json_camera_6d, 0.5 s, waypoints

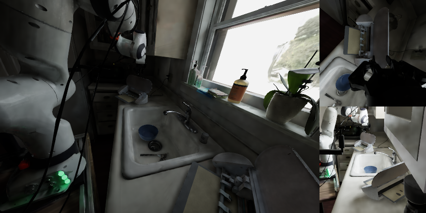R -176 -297 923, -14 50 85, 60 -64 48, 46. Camera 441, 11 -90 -42
{"arm": {"position": [-0.176, -0.297, 0.923], "rotation": [-0.786, -0.581, 0.211, 0.601, -0.640, 0.479], "gripper": 0.046}}

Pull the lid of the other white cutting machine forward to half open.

{"arm": {"position": [-0.193, -0.307, 0.957], "rotation": [-0.770, -0.611, 0.185, 0.620, -0.647, 0.443], "gripper": 0.046}}
